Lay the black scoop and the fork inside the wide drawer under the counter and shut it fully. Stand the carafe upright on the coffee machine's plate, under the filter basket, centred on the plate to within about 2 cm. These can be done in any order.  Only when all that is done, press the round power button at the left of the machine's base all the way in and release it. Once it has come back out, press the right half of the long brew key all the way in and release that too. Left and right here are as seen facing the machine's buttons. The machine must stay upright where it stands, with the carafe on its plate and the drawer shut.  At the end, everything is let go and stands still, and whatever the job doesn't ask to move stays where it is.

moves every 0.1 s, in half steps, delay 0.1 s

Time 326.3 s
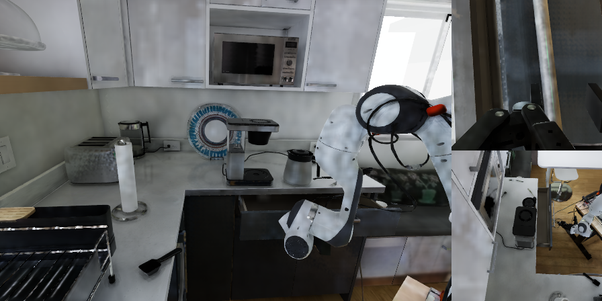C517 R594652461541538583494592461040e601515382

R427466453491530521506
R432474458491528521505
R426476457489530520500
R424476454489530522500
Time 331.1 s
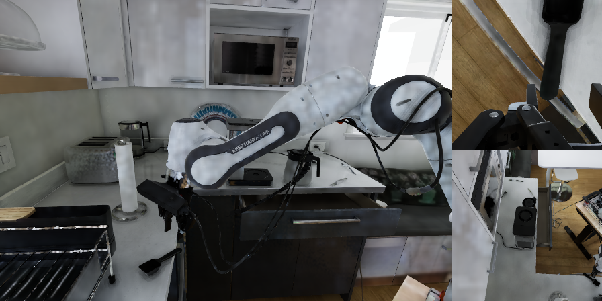C517 R467616391485599500415487550046e588515368

R473540475487508501500
R475536476489506502500
R476532478489506502500
R476528478491506502500
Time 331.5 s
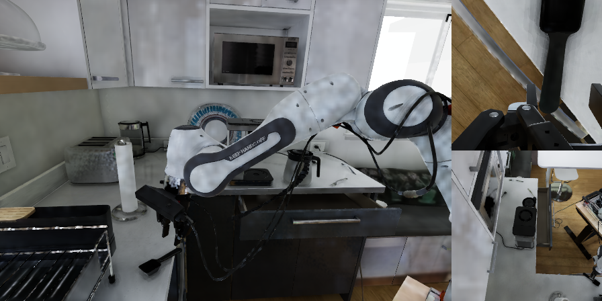C517 R465620390484599498416487552046e587517369

R478528479492506500500
R480526479492506500500
R482522480492506500500
R484516480492504500500
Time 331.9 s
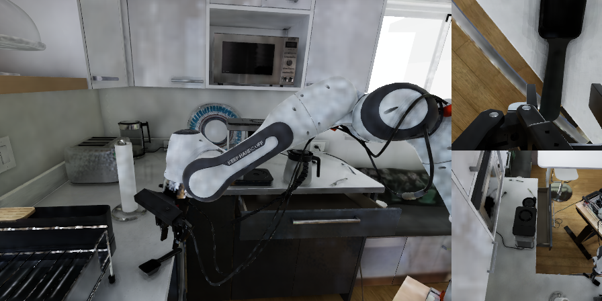C517 R464623390483598498416486553046e586518369

R486512482492504500500
R486510482492504500500
R486510482492504500500
R486510482492504498500
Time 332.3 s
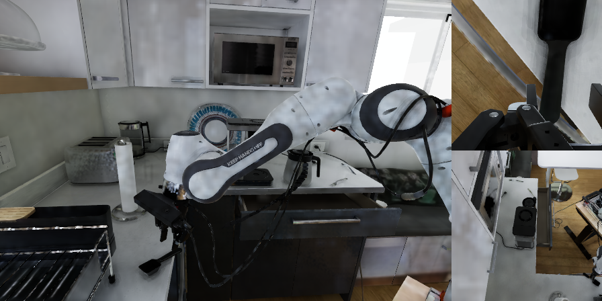C517 R463624389482598498417486553046e585519369

R487510485494504499500
R492508488
R497504493
hold
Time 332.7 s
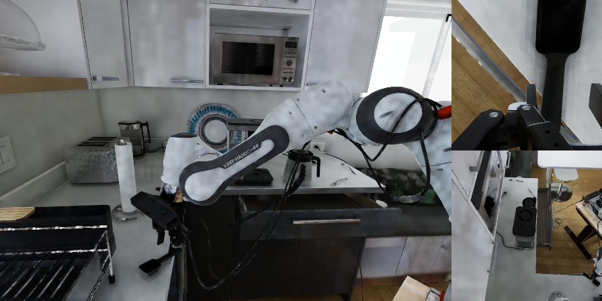C517 R461625387482598496417487555046e584520369

R504496501
R506496501
R506498499
R506498499
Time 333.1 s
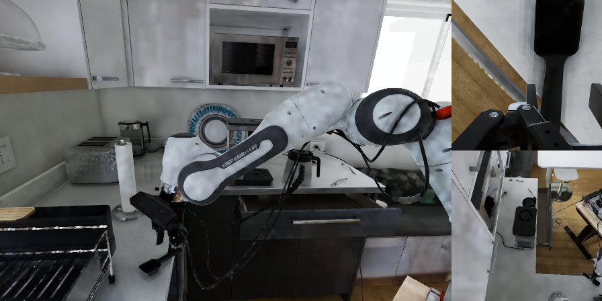C517 R461625387482598495418488555046e583521369

R504498499
R504498499
R504498499
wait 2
R502518502
R501540504
R499554504
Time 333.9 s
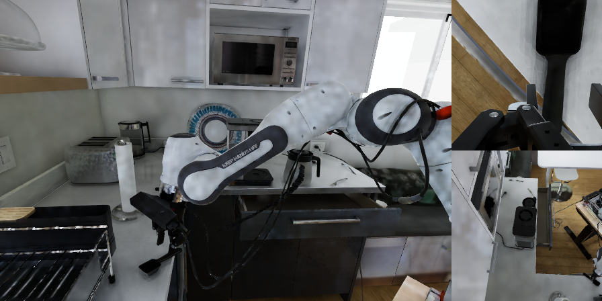C517 R461625387483598495418488555046e583521369

R495564503
R491554502
R487542503
R485526505501498506500
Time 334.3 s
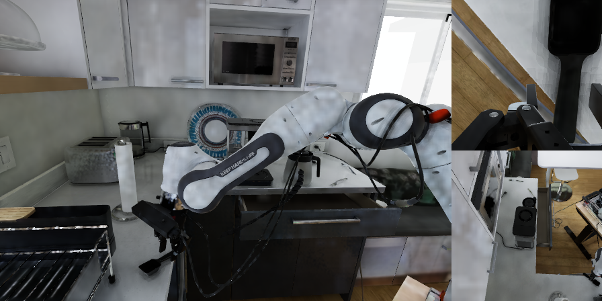C517 R463632387485599494418491556046e582523370

R487514505503498507500
R486508507503498507460
R486508507503498507460
R488508506503498505460
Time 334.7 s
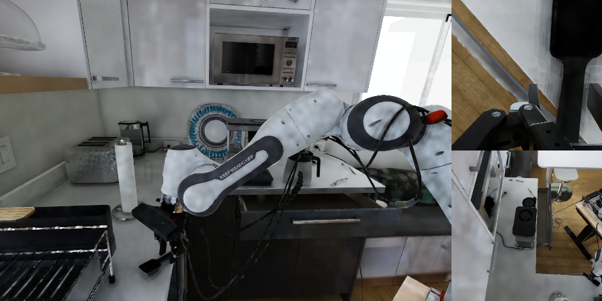C517 R463634387485599494418491556039e581524370

R488508506503498505466
R490508506503498505475
R493510505502498502484
R497512503502498500493
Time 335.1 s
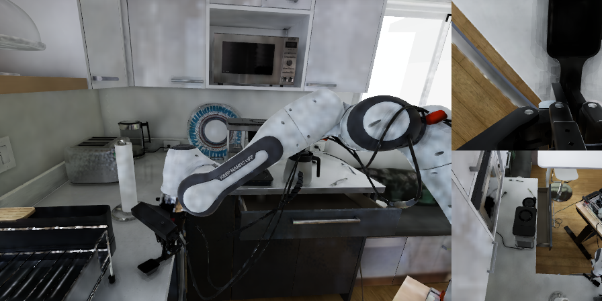C517 R461633387483598494418489556004e581524370

R500512502
R500510502
R500510502
R502510502
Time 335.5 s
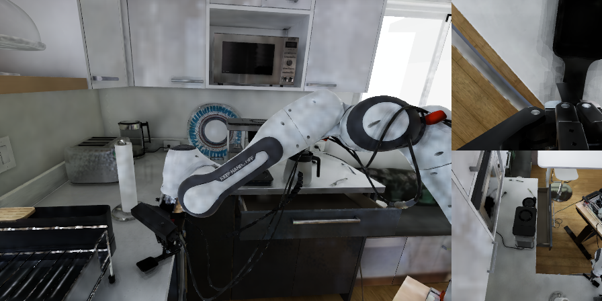C517 R461633388482598495418488555000e581524370

R502510500
R502510500
R502510500
R504476501
R508444502
R510412502
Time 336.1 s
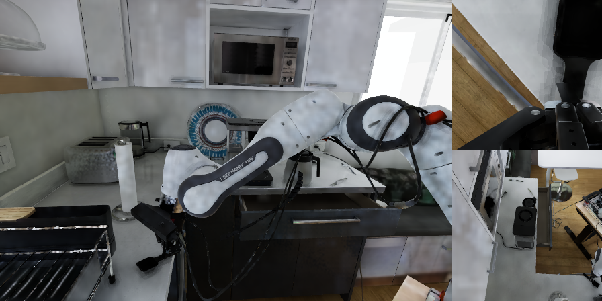C517 R461633388482598495418488555000e581524370

R514382503
R519394498
R522418493
R523448489495500497500
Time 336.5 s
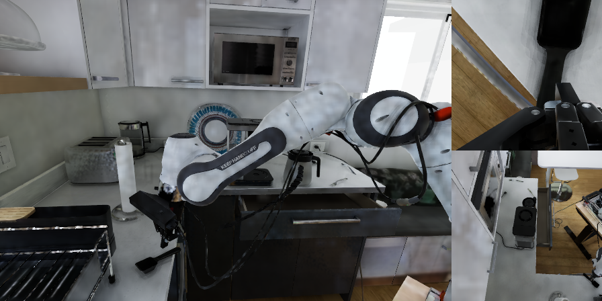C517 R460624390481598498418485555000e583521369

R522468486493500496500
R522476484493500496500
R519476488495498497500
R514478491
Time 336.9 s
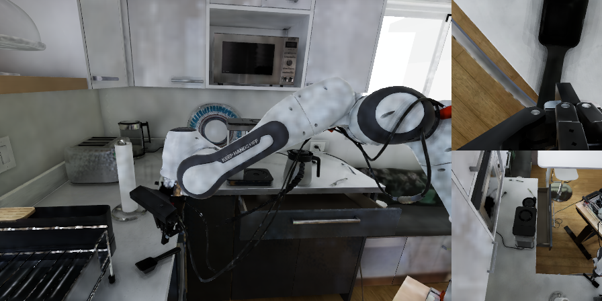C517 R461621389482598496418487555000e584519368

R512484494
R507494497
hold
R500506500
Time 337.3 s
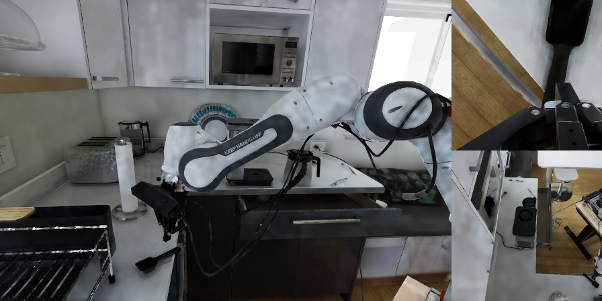C517 R463618388483598495417488555000e586517368

R496504501
R495502503
R493502503
R493500503
R493500503
R493500503
R493500503
R493500503
R485512501498506500500
R477522501497512497500
R471534500495518495540
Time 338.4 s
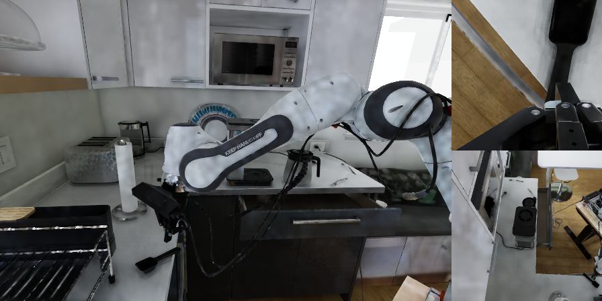C517 R463618388483598495417489555000e585518368

R468542497494524492540
R473534494494518492537
R481524494495514493529
R484532496497508493520
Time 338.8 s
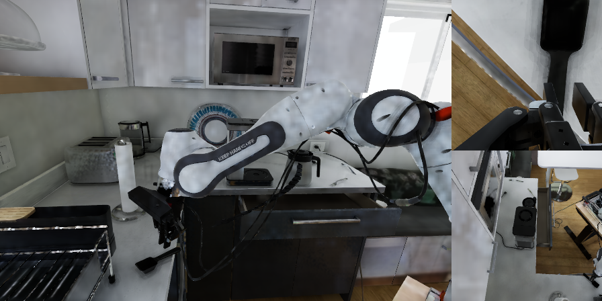C517 R460622388484599494421491561020e583521369

R490540498499508496512
R491546496499506496500
R491548496501506496500
R486544497500506498500
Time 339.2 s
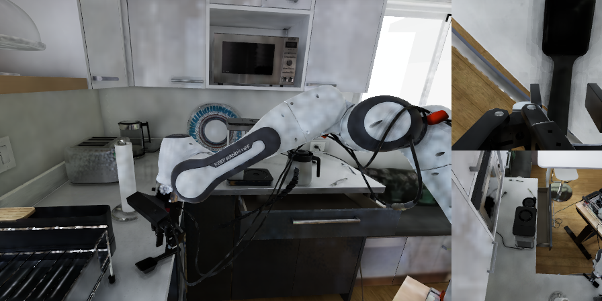C517 R460627388486599492422494562040e580524369

R484538498502506500500
R485530501502506500500
R485528501504506501500
R485526501504506501500
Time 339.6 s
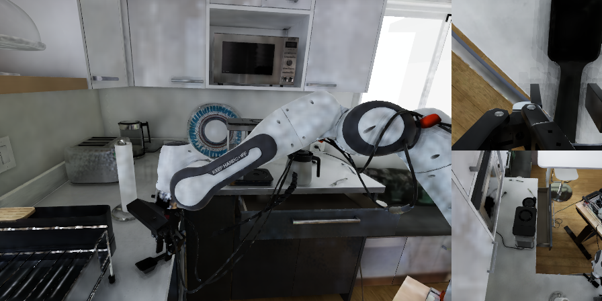C517 R460632387487599492422495562040e579526370

R485522501504504501500
R487522501
R487520501
R489516504
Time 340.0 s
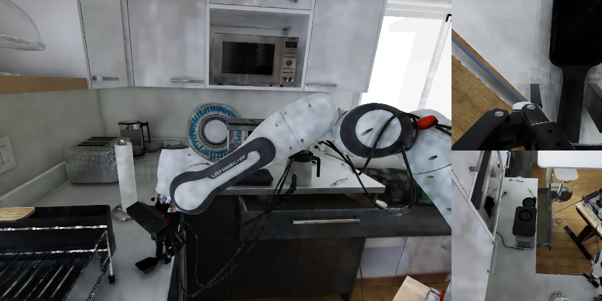C517 R459635387486599492422495562040e578528370

R489514504
R489510504504504501500
R489508504
R489508502
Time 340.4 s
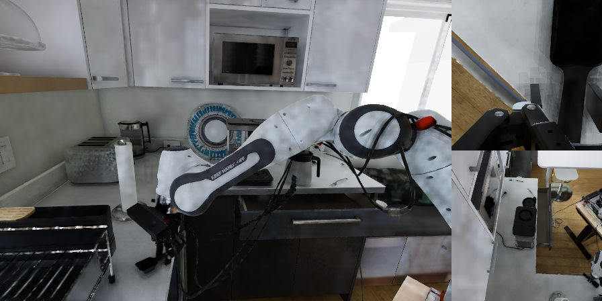C517 R459635387486599492422494562040e578528370

R489508502
R489508502
R491506502
R495504503
R499502504
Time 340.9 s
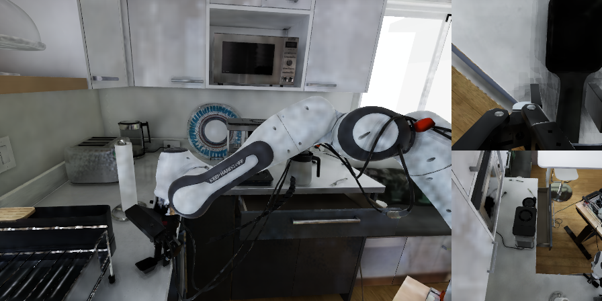C517 R458636387486599493423494563040e577529369

hold
hold
hold
hold
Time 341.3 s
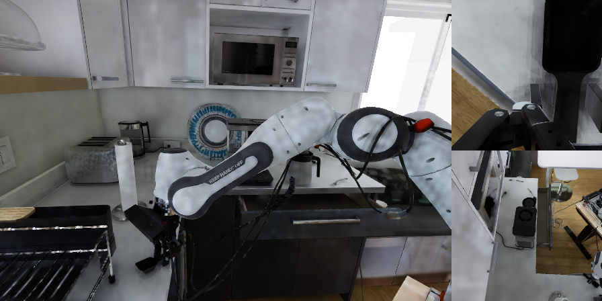C517 R458636387486599494423493564040e577529369

hold
R502500500500500500460
R502500500500500500460
R502500500500500498463
R502502498500500498472
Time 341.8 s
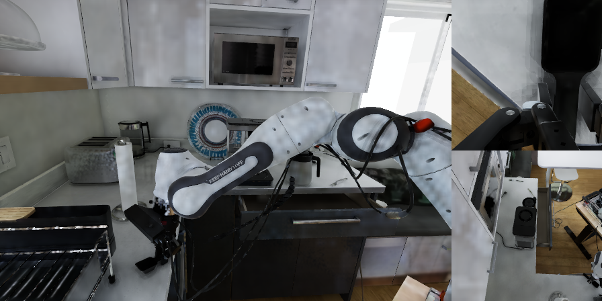C517 R458636387486599494423493564024e577529369

R502502498500500498480
R502502498500500498481
R502502498500500498481
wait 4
R504468499
R508436500
R510404502
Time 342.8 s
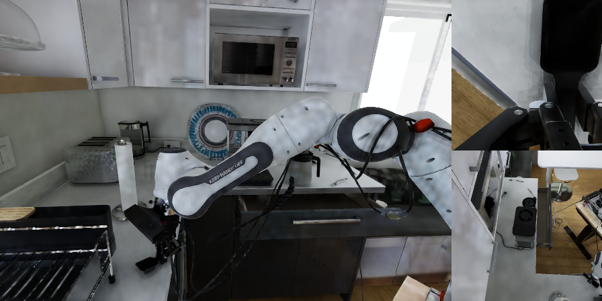C517 R458636388486599494423493564019e577529369

R512378503
R511398496
R512428492
R511462488494500501490
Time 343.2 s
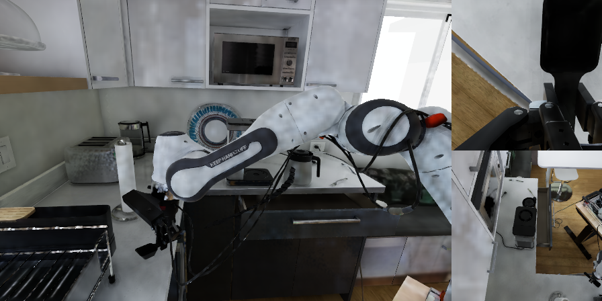C517 R458624389487599497423492563019e579525368

R509484488491500502490
R509490488491500502490
R507490487491500502490
R508488492494500501490
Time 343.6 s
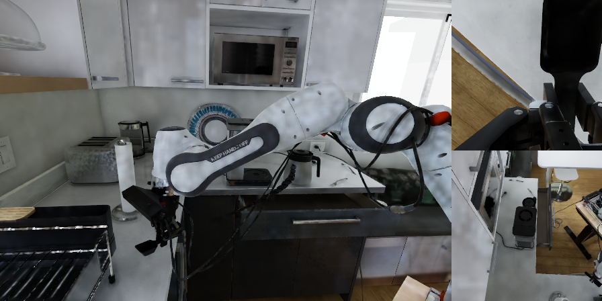C517 R458622389487599496424493564019e580524367

R508488494
R509490496
R507492497
R506496499
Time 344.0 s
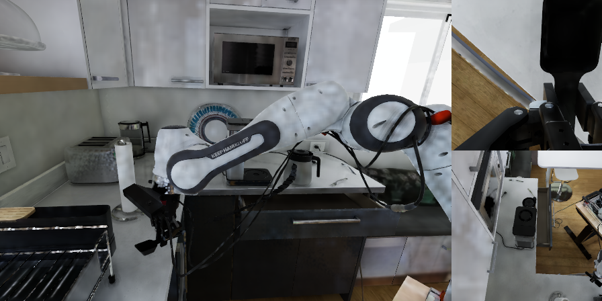C517 R458621388486599493424494564019e580523367

hold
hold
hold
hold
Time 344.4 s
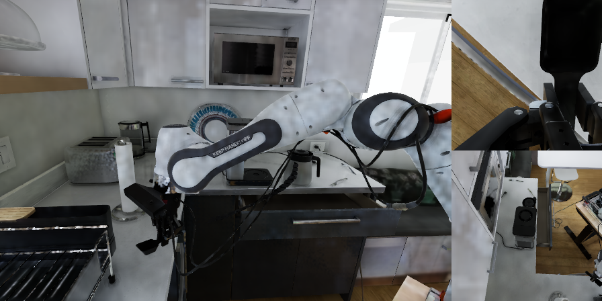C517 R459620388487599493423494564019e581522367

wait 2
R518500522502500502490
R539500544503502503490
R560500563505502503490
R553498557505502503490
R555496555507504506490
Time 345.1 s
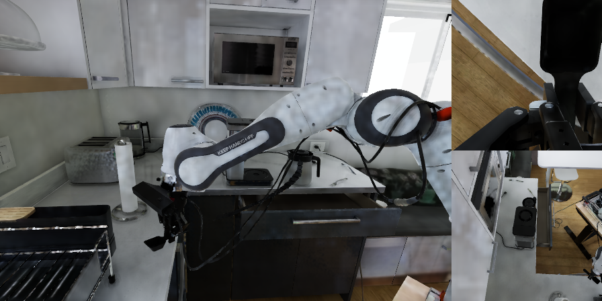C517 R463621392487599494423494564019e583520368

R558496554507504506490
R563496559507504506490
R552496551507502506490
R556496554507502506490
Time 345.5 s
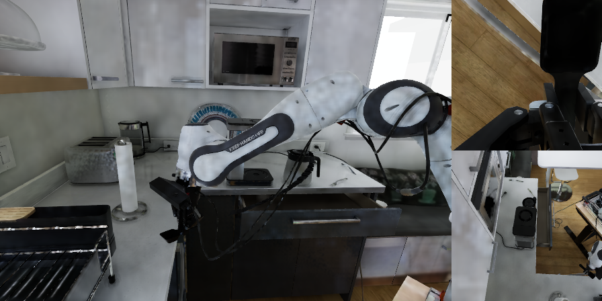C517 R473621402487599496425493565019e589515370

R557496556509504506490
R562496563509504506490
R550496552507502506490
R552496553507502506490
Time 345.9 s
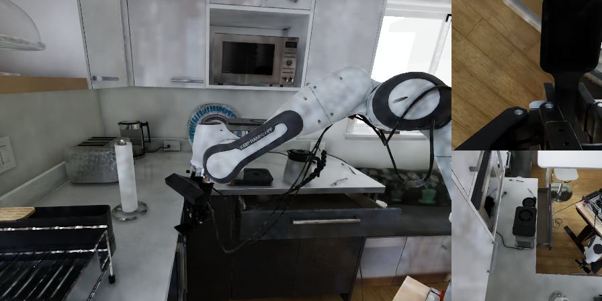C517 R481621410486599499426491566019e593512370

R553496555507502506490
R560496563509504506490
R548496552507502506490
R551494555509502506490
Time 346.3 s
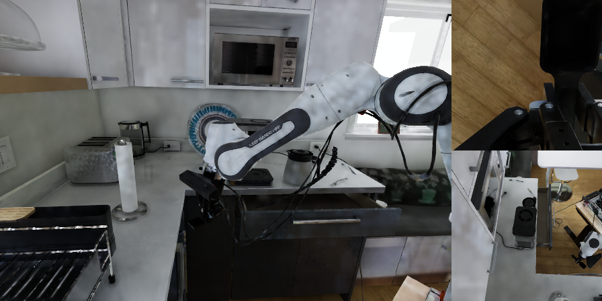C517 R491621419486599501427489567019e598509370

R551494557509502506490
R557494564508504508490
R545494553506502508490
R549494556507502506490
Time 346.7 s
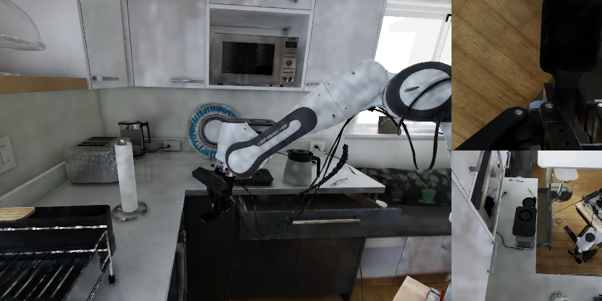C517 R500621428485599504428487568019e602506370

R551494557509502506490
R555494564509502506490
R545494553509502506490
R547494556509502506490
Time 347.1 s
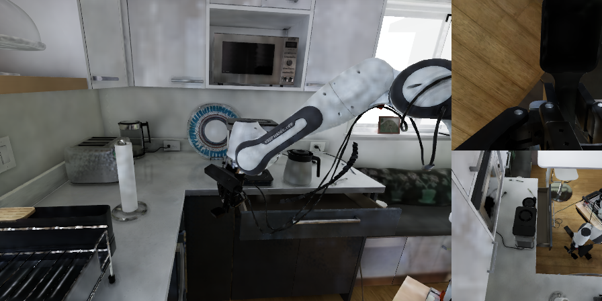C517 R508621437485599506429485569019e606505371

R548492558509502506490
R553492563509502506490
R543494555507502506490
R546494558507502506490
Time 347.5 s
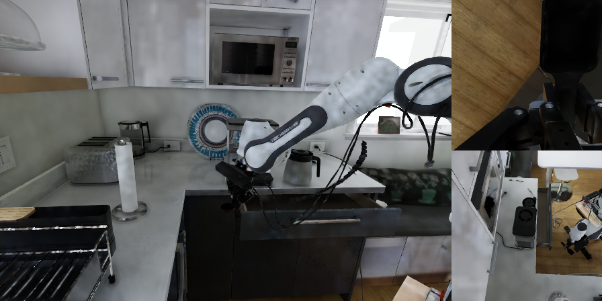C517 R517621445484598509431482570019e609504371

R548494560509502506490
R553494567509502506490
R543494555509502506490
R545494557509502504490
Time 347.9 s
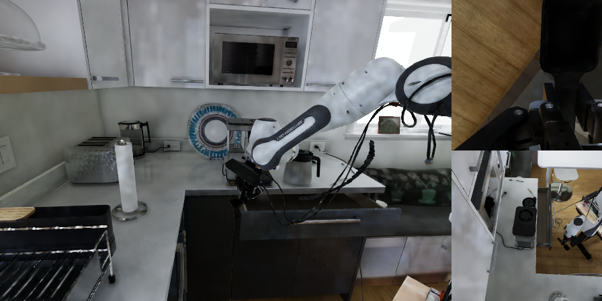C517 R526621454483598511432480571019e612503372

R546494560509502504490
R553492567509502504490
R543494557509500506490
R544494559509500506490
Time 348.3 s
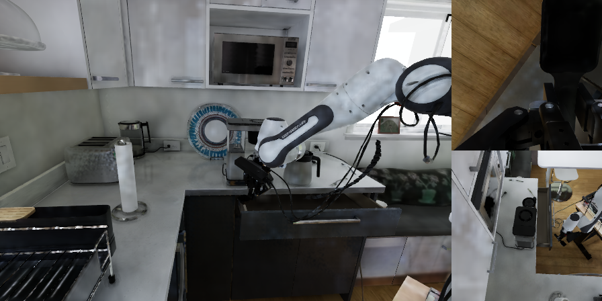C517 R534620462483598514433478571019e614503374

R548494562509500504490
R552494569509502504490
R542494559509502504490
R541496563509502504490
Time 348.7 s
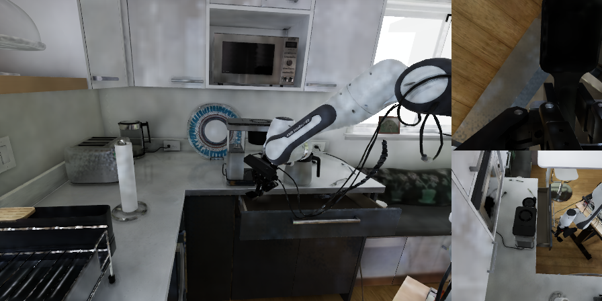C517 R543620470482597516434476572019e617503375

R542496567509502504490
R549498575511502505490
R538498566509500504490
R539500570509500504490
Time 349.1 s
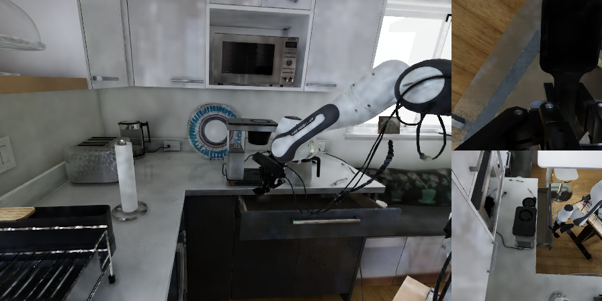C517 R553619478482597519436474572019e619503376

R539502574509500506490
R542504585509502506490
R532506577509502504490
R529522580509502504490
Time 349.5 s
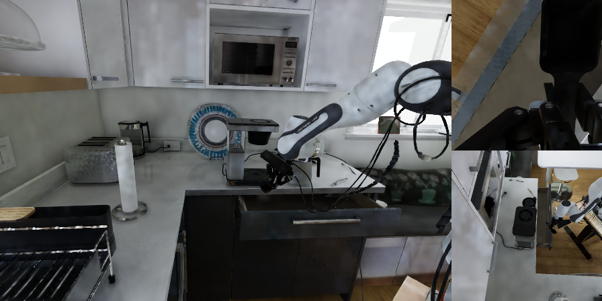C517 R562619485481596521437472572019e621504378

R524536583509500504490
R522546585509500504490
R511568578507500504490
R497586567505502503490
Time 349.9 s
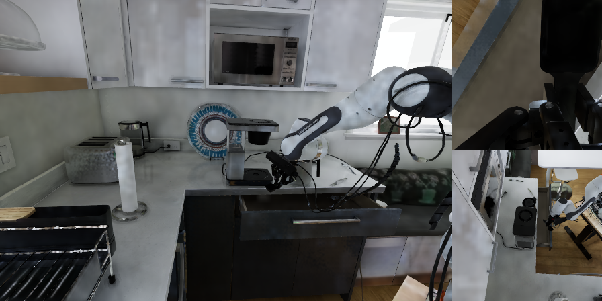C517 R568622493481595523438470573019e622506383

R484586554
R477594546505502503490
R478596544506502501490
R481582541506502501490
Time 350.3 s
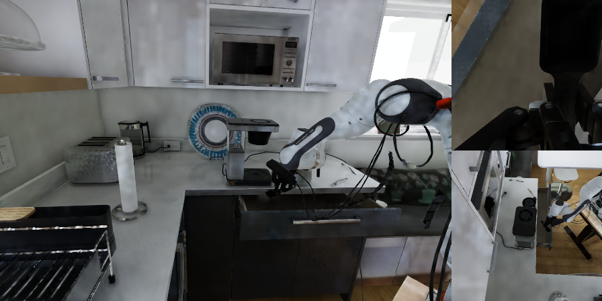C517 R570635497481595523439470574019e621513390

R481586539506502501490
R479590538508500502490
R479574536508500502490
R479576536508490500490
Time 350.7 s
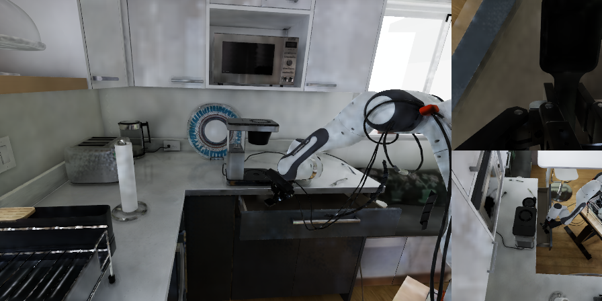C517 R569646498481595523440470574019e619519396

R479576538506480499490
R481556537506482499490
R481558537506480501490
R481554537507478504490
